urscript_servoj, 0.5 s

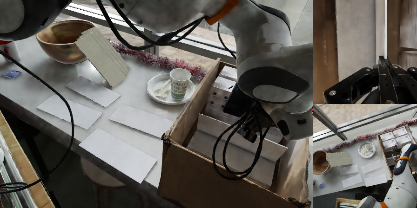R joints -41 53 1 -69 21 117 22, 603 -430 131, 15 30 -94, 93 27 24, 2. Camera 134 -542 603, 52 53 -68, 73 -69 2
servoj([-0.7228, 0.9248, 0.0096, -1.2042, 0.3687, 2.0495, 0.3776])
rq_move(248)

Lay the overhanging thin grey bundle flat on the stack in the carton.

servoj([-0.7198, 0.8936, 0.0084, -1.2802, 0.3695, 2.1201, 0.3588])
rq_move(140)
